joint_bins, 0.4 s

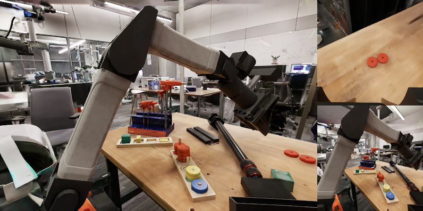R joints -13 117 99 -24 16 13, 520 -157 93, 64 -43 -64, -54 -84 1, 46. Camera -11 -314 276, 63 75 -21, 76 -64 -3

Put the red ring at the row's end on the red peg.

126 166 174 122 141 135 162
